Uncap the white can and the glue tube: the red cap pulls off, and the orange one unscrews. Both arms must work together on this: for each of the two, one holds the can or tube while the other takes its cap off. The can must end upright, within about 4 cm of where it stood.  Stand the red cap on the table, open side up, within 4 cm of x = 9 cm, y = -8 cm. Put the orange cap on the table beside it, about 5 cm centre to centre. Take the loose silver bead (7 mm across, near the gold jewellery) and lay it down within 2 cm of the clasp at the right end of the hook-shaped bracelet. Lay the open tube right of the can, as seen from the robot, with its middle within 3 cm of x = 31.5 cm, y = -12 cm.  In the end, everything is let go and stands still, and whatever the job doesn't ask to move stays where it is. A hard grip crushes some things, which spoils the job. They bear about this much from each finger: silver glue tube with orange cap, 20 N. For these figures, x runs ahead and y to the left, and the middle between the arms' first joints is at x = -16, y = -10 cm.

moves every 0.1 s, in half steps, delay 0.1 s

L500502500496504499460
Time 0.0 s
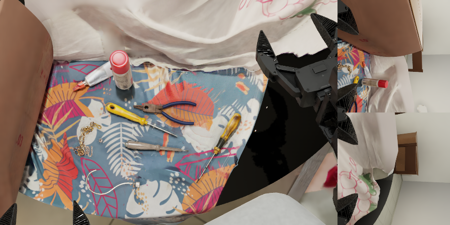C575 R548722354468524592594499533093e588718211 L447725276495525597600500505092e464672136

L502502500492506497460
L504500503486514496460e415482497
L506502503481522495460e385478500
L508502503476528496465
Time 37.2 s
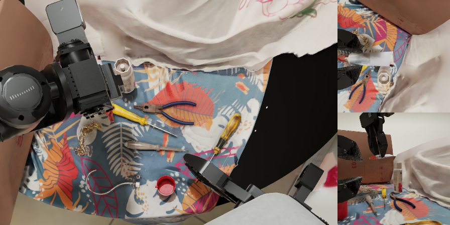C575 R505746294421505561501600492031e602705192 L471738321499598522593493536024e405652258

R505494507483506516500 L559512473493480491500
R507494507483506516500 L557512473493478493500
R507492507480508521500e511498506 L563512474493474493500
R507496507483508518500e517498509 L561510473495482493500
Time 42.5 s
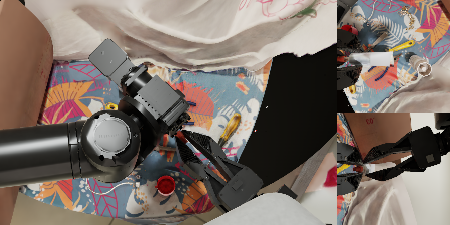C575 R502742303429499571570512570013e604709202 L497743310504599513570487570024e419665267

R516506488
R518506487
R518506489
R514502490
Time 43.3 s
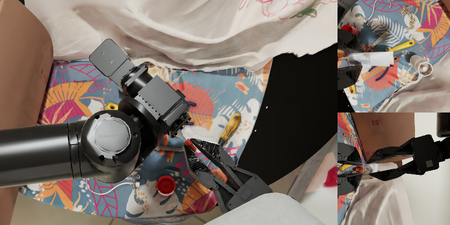C575 R507742299430500571571511570013e607707200 L497743310505599513570487570024e419665267

R506502499
R504500501
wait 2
R501508492497498495500 L502508512500494500500
R501516484495498493500 L502516523498490502500
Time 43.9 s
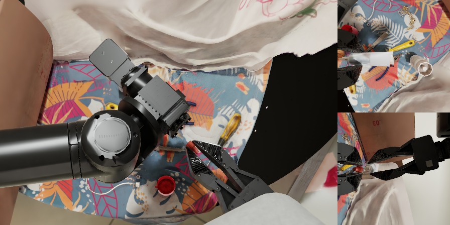C575 R507743298429502571570511570013e608706199 L497744311504599513569487571024e420666268

R499528471492496487500 L508532540495482503500
R496540461489494478500 L510542552493476503500
R496532463491494480500 L511540546493478503500
R494530463491494482500 L510538548493478503500
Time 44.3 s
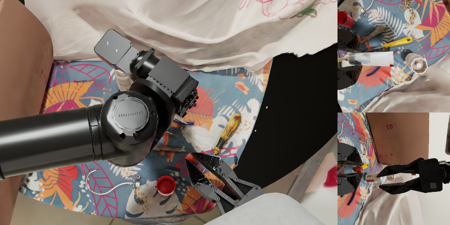C575 R507750292428515568569507572013e612703198 L499750319500599510559492580024e429669272

R495536459491494480500 L512542553493476505500
R495536457491492480500 L511542556495474505500e569538513
R494542461491494482500 L512546553493476503500e570542507
R495540469492496485500 L511548542492478501500
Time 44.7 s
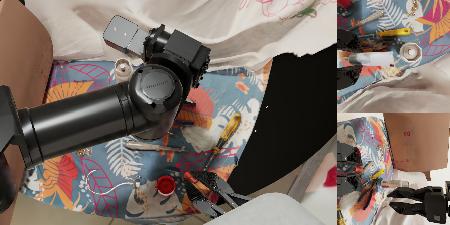C575 R506758285429530563567502574013e614700196 L501759331496600506545496589024e441674275

R497536471492496487500 L508542536493482503500
R497520483495496493500 L506526523498488502500
R497520491 L502524511500494502500
R499528494 L501528506
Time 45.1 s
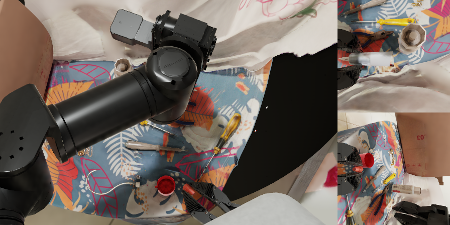C575 R506764281429536561565500576013e614700196 L502765336495600503537499593024e450678275

R499528496498500498500 L501530504498498502500e520524491
R496522497 L499524504e518524491
R496516499 L502520500498496498500
R496514499 L500516500
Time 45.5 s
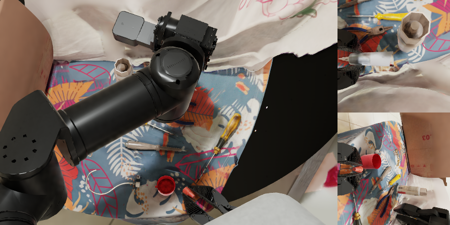C575 R506769280430537560565501576013e613701196 L503769337494600503536500593024e453681274

R496512499 L500516500
R498512500 L500516500
R498514500 L500516500
R498508500 L498512498
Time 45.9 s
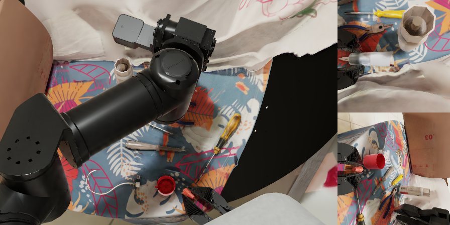C575 R506772280430537561565501576013e612702197 L503772337495600503536499593024e454682274

R496504501500498498514 L498506498498500502514
R498504500500498498509 L498504498500500502509
R498502500500500500506 L498502498500498500507
Re493500493
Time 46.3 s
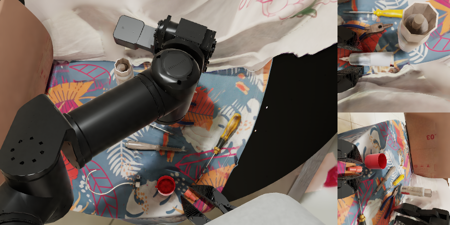C575 R506772280430538560565500576022e611703197 L503773337494600502535500594032e455683274

hold
hold
hold
R500488500 L502486500
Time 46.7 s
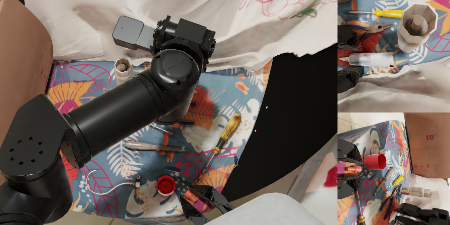C575 R506772280430537560565500576022e611702196 L503773337494600502535500594032e454682274

R500476500 L502470500
R500450500 L504434503
R502432500 L504410503
R500440500 L505422505
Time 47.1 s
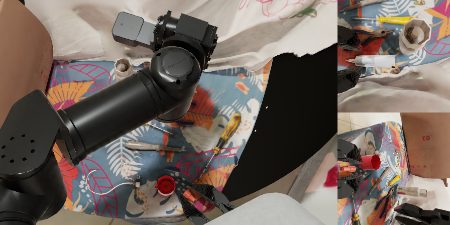C575 R506764280430538560565500576022e613700195 L503762336494600501535501594032e452679275

R500458500 L505446505
R502482500 L502474502
R502492502 L500488502
hold
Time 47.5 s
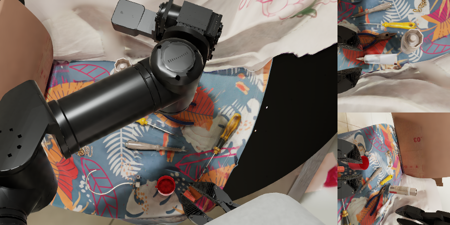C575 R505758280429537560565500576022e615698194 L504756336495600502535500594032e450676276

hold
hold
hold
hold
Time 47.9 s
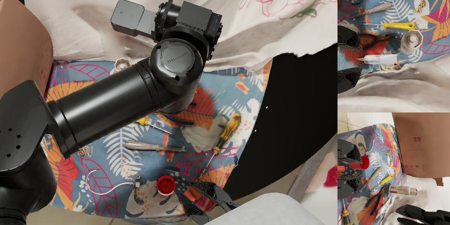C575 R506758280430537560565500576022e615698194 L504756336495600502535500594032e450676276

hold
hold
hold
hold
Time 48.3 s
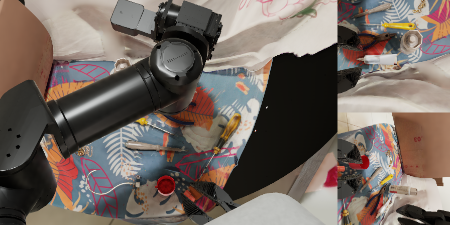C575 R506758280430538560565500576022e615698194 L504755336494600502535500594032e450676276

hold
hold
hold
hold
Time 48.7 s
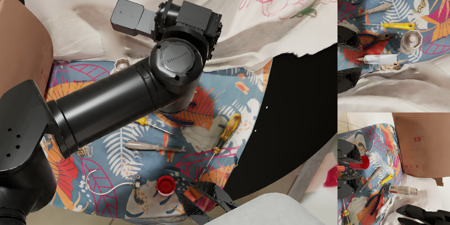C575 R506758280430538560565500576022e615698194 L504755336494600502535500594032e450676276

done
